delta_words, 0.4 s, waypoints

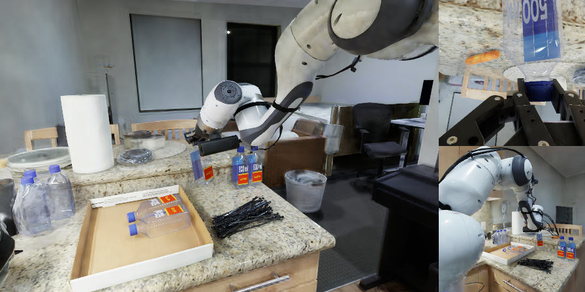R -84 213 890, -32 56 76, -89 9 -44, 31. Camera 438, 0 25 97, 100 1 0

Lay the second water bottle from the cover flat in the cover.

R left 33 down 9 near 91 tipnear 6 ccw 15 tipright 22 close 31
